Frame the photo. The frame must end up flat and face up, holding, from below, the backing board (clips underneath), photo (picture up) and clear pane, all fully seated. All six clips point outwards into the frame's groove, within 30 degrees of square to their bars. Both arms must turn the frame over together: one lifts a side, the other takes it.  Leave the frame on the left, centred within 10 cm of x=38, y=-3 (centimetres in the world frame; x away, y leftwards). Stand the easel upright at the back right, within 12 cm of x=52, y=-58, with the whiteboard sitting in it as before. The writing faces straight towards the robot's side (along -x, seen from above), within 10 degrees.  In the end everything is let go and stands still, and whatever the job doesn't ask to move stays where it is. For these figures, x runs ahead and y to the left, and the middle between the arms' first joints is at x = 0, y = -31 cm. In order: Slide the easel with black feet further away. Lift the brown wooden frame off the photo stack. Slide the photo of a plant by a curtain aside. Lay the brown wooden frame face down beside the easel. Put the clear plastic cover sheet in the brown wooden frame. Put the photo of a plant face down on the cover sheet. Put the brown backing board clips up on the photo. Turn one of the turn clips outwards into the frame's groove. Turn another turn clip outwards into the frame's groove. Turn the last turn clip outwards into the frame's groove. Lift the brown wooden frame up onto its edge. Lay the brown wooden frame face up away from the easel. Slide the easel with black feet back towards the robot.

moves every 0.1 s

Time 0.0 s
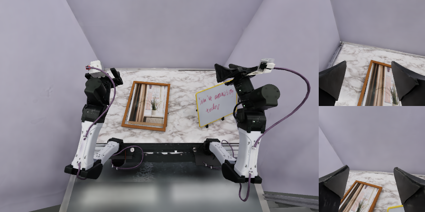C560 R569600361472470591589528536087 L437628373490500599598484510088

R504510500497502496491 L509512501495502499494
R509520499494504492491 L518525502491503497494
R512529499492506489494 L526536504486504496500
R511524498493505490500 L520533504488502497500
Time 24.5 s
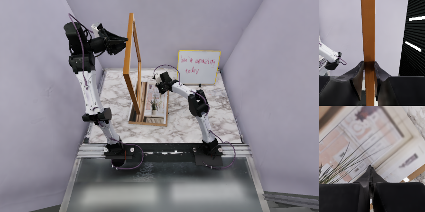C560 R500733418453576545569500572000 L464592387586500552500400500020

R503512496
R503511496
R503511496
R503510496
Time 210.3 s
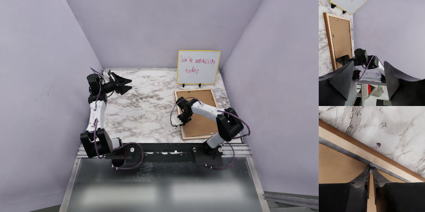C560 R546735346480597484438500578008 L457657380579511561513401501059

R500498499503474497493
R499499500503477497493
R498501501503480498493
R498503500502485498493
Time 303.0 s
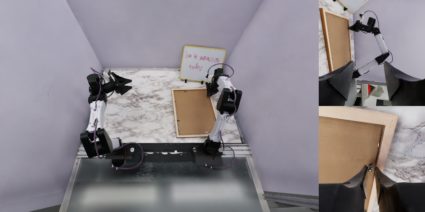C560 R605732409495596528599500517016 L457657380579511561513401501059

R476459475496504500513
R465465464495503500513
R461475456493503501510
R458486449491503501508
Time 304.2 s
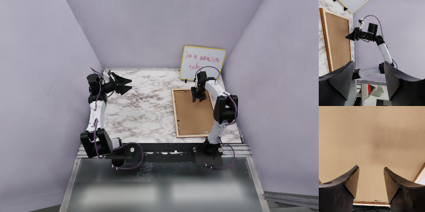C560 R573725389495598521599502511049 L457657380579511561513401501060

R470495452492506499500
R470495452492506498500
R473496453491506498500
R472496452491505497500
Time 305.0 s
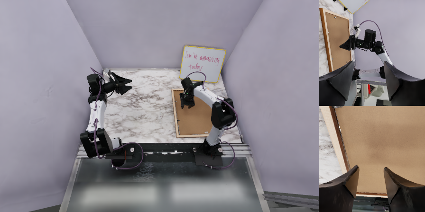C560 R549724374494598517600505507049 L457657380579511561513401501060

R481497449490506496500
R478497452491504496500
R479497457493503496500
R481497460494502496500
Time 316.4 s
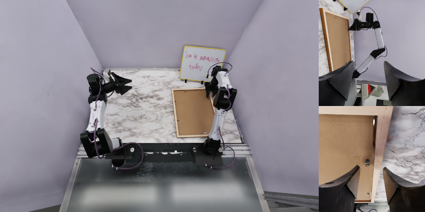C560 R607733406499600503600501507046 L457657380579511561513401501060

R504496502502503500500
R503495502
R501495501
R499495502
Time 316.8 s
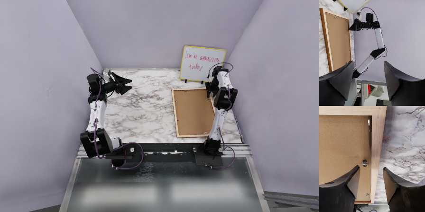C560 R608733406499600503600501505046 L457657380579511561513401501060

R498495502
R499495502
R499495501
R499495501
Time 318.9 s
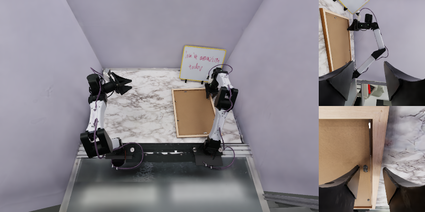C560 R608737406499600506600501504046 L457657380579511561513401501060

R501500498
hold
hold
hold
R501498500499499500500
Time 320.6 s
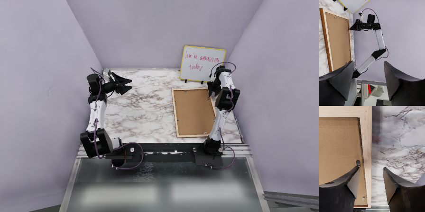C560 R612732408500600510600500505046 L457657380579511561513401501060

R500513497495500501500
R500513497495500501500
R500514498495500501500
R500513498496500501500
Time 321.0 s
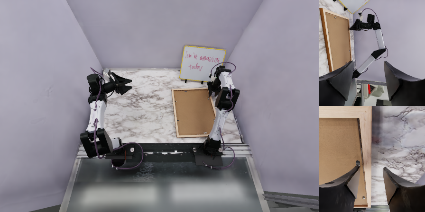C560 R612733408500600508600500506046 L457657380579511561513401501060

R500511497496501501500
R500506497
hold
R500498501
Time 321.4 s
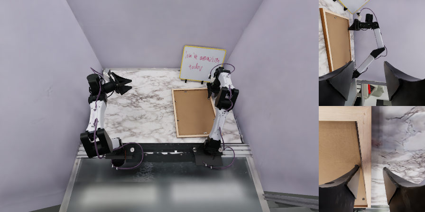C560 R612736407499600506600501505046 L457657380579511561513401501060

R500498501
hold
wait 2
R497500500
R494500499
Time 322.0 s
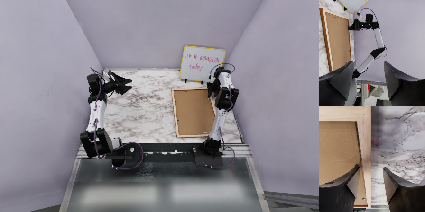C560 R612736407499600506600501505046 L457657380579511561513401501060

R494500499
R491500498
R489500496500500499500
R490500496
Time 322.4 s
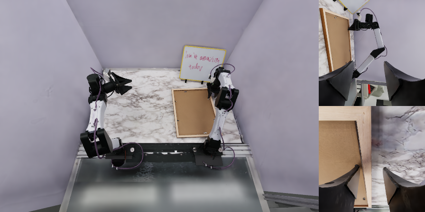C560 R612736407499600505600501504046 L457657380579511561513401501060

R490501496
R489503494
R489502494
R490502494
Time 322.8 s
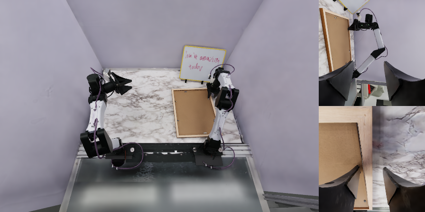C560 R611737407499600507600500504046 L457657380579511561513401501060

R491500495
R491500494
R491500493
R491500493
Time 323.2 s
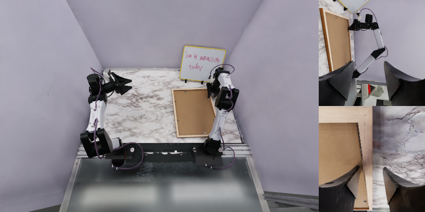C560 R611737407500600508600500504046 L457657380579511561513401501060

R492500495
R493500495
R496500497
R500499498
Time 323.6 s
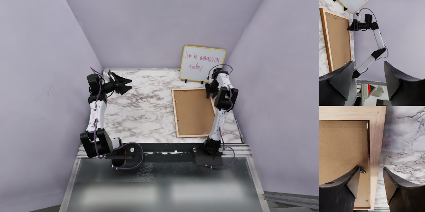C560 R609737406500600507600500505046 L457657380579511561513401501060

R502499499
R502499499
R502499499
R502499499
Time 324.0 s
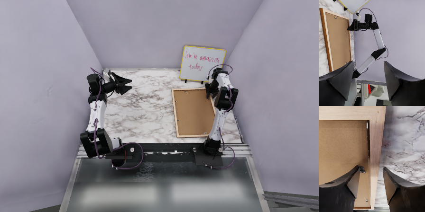C560 R609737406500600506600500505046 L457657380579511561513401501060

R502499499
R502499500
R502499499
R502499499
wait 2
R500499498
R499499496
R499499496500500500500
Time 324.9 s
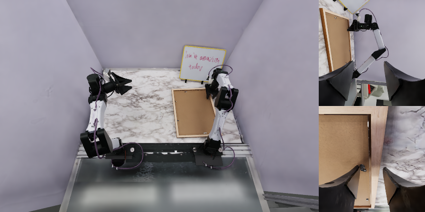C560 R608737404499600505600500505046 L457657380579511561513401501060

hold
R503498504
R505498505
R506498505
R507498506
R509498507
R511498508
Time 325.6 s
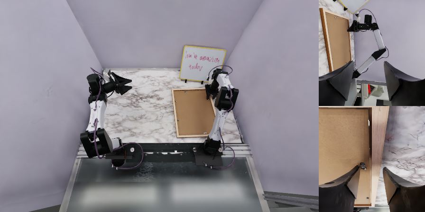C560 R608737403499600503600501505046 L457657380579511561513401501060

R513498510
R514499512
R511502511
R509504510
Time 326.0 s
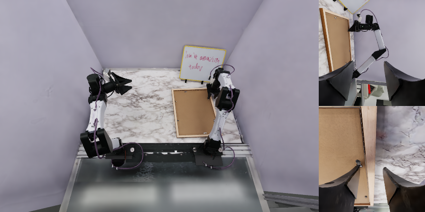C560 R610735404500600505600500504046 L457657380579511561513401501060

R506506509
R506506509
R506506510
R506506510
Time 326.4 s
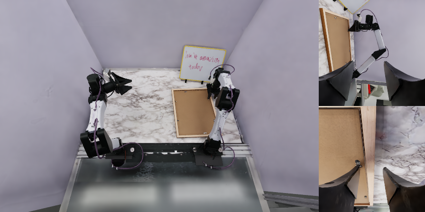C560 R611735405500600505600500504046 L457657380579511561513401501060

R505506508
R504504504
R503503502
R502503502
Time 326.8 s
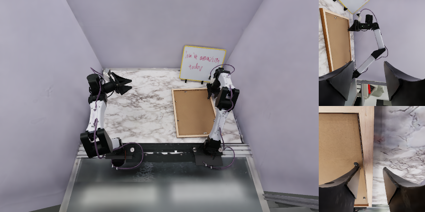C560 R611736405499600505600501505046 L457657380579511561513401501060

R502503502
R501503502
R501502502
R501502502
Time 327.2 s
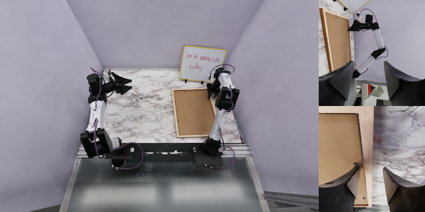C560 R611736405499600505600501505046 L457657380579511561513401501060

R501502502
R501502502
R501502502
R501502502
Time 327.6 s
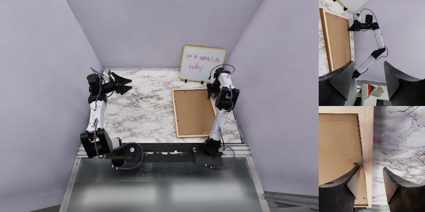C560 R611736405499600505600501505046 L457657380579511561513401501060

R501502501
R501502501
R501502501
R501502501
R501502501
R501502501
hold
R501498502
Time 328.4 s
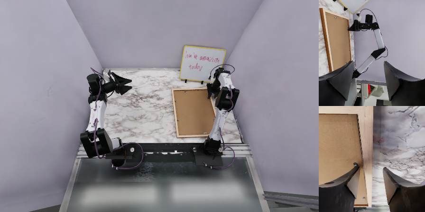C560 R611736405499600505600501505046 L457657380579511561513401501060

R500495502
R496496502
R491496501
R486496499
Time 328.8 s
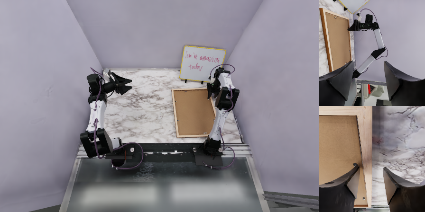C560 R612736406499600505600501505046 L457657380579511561513401501060

R482496499
R484496498
R485496499
R485496500
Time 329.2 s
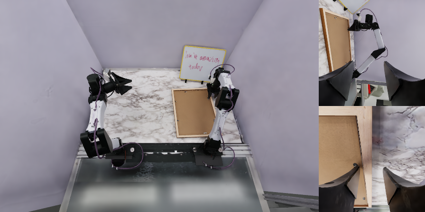C560 R612736406500600505600500505046 L457657380579511561513401501060

R485499500
R485502500
R485503500
R485505499
R485508498
R485509498
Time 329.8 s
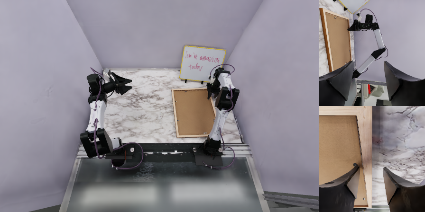C560 R612736406500600506600499505046 L457657380579511561513401501060

R485509498
R485509498
R485509498
R485509498
R485509498
R485509498
R485509498
R485509498
R485509498
R485509498
R485509498
R485509498
R485509498
R489508498
R493507497497499502500
R497506499498502502500
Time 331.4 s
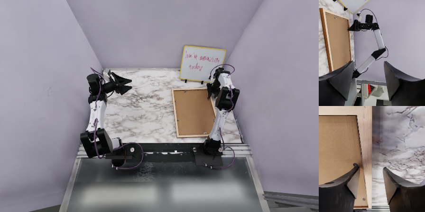C560 R612736406500600507600499505046 L457657380579511561513401501060

R501506500498504501500
R501506500499509502500
R502506498499515502500
R504506497500520502500
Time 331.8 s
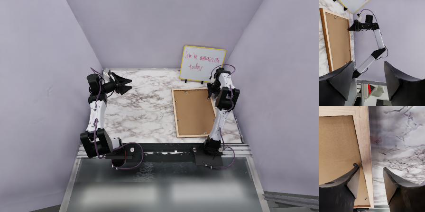C560 R612736405500600506600500499046 L457657380579511561513401501060

R505506496500523501500
R504506495500524501500
R503506494499524500500
R502506494499524500500
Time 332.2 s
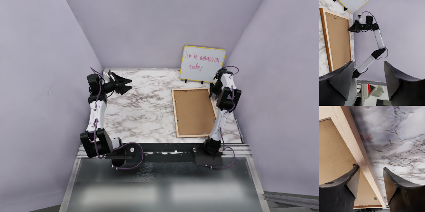C560 R613736404499600506598502479046 L457657380579511561513401501060

R502505493500524499500
R501505493500525499500
R501505493500525498500
R500505493499525498500
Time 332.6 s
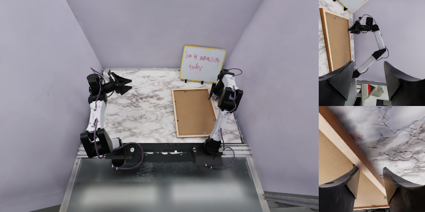C560 R614736403499600506591503459046 L457657380579511561513401501060

R499505493499525498500
R500505491499523498500
R500505490498521498500
R501505491498516498500
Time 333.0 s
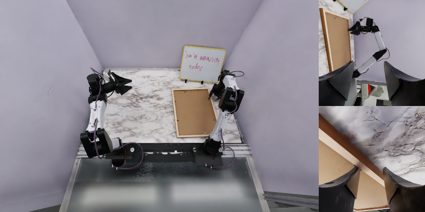C560 R613736402500600507583504444046 L457657380579511561513401501060

R501505492497511498500
R501505492497508498500
R502505492497506497500
R502505493497505497500
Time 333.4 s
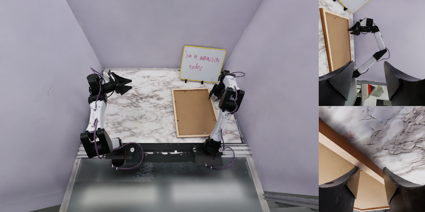C560 R613736402500600507580504440046 L457657380579511561513401501060

R502505493497505497500
R502505493497504497500
R502505493497504497500
R502505493497504497500
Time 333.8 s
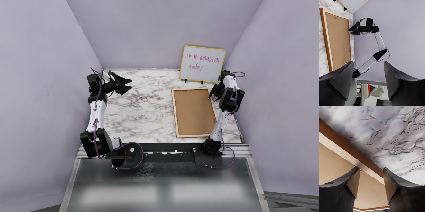C560 R613736402500600507580504440046 L457657380579511561513401501060

R502505493497504497500
R502505493497504497500
R502505493497504497500
R502505493497504497500
R501501494497504497500
R500498495496504498500
R500494495496504498500
R500491495496504498500
R503488501499503496500
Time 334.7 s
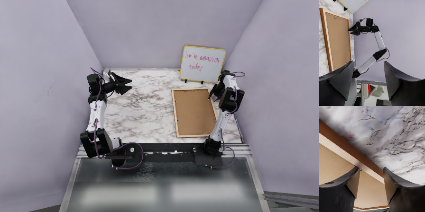C560 R613736402499600506580504440046 L457657380579511561513401501060

R505485507503502495500
R500484508506497493490
R495484508509492491490
R490483508512488489483
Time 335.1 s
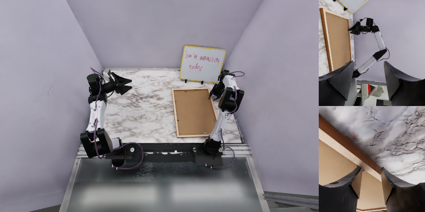C560 R613736403500600509581505441036 L457657380579511561513401501060

R490483506513487488489
R491483505511488489492
R490484502507490491489
R488484499505492494489
